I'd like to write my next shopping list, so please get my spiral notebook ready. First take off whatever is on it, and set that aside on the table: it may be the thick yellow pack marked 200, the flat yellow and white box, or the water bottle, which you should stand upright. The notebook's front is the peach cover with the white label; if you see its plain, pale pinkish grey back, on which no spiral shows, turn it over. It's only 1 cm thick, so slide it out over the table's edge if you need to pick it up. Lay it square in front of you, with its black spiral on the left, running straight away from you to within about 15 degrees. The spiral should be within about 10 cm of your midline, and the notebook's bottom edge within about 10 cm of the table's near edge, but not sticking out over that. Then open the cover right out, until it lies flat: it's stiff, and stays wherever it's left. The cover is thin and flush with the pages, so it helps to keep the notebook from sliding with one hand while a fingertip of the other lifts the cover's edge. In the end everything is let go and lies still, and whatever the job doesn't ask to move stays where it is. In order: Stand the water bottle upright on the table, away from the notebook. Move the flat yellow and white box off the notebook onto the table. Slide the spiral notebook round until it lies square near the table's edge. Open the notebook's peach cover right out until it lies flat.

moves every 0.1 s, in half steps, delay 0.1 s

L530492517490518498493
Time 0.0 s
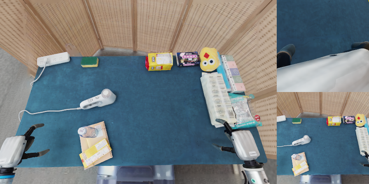C569 R594650257450576541514460591102e616578185 L399647251548579537474472592101e379564187

L560484531480536496492
L570478539479546497490
L567480538477546498493
L567482538478544500491
L565482538480544501493
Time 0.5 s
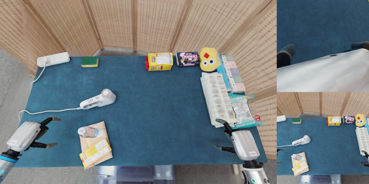C569 R594650257450576541514460591102e616578185 L418642261561579501510492599083e382552200

L567486528482538500493
L565490520486532502500
L569500500492518502500
L572506488499506503500
L549504485
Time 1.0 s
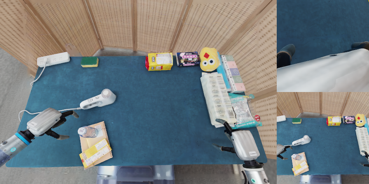C569 R594650257450576541514460591102e616578185 L434641262558579484528499596078e386545209

L520498495
hold
hold
hold
L513506496
L528510493
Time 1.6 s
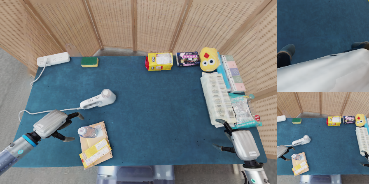C569 R594650257450576541514460591102e616578185 L436642262558580484527499596078e386546210

L537514489
L534516488
L521510492498500496460
L509504496498500496460
L500502500500500500467
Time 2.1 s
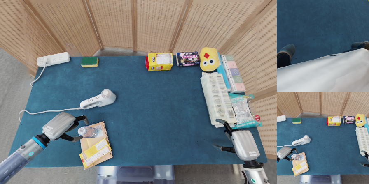C569 R594650257450576541514460591102e616578185 L442644260560578483528500596034e386549210

L500500500501500502484
L500500500500500500490
L500500500500500500490
L498500501501500502490
L498482501
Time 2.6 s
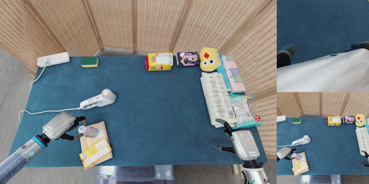C569 R594650257450576541514460591102e616578185 L442644260559579483528500596030e386548210

L500464500
L501472502
L503488501
hold
hold
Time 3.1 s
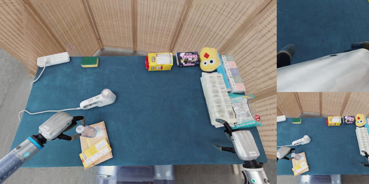C569 R594650257450576541514460591102e616578185 L442640260559579483527500596030e386544209

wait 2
L487498502500498500490
L471500505499494498490
L442502508500488500490
L424502508501484502490
L405502510501478502490
L394502511501476502490
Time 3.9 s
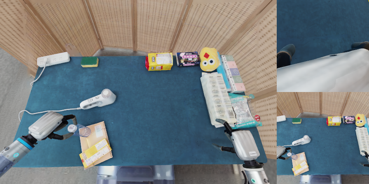C569 R594650257450576541514460591102e616578185 L425640262562578491514501599030e385544206

L382506513502474504490
L377506513501474502490
L375508514501472502490
L377510513501474502490
L384510512501474502490
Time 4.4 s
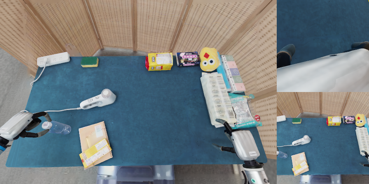C569 R594650257450576541514460591102e616578185 L395641266562578506490500600030e383547202

L389512509499476503490
L404510509500478500490
L415512508501480502490
L438510505501486502490
L454508502499490503490
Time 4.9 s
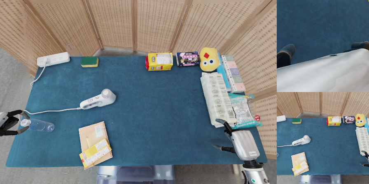C569 R594650257450576541514460591102e616578185 L375643268560579516475500597030e381551200

L478510500
L490514498
L497516499
L497516499
L497510499
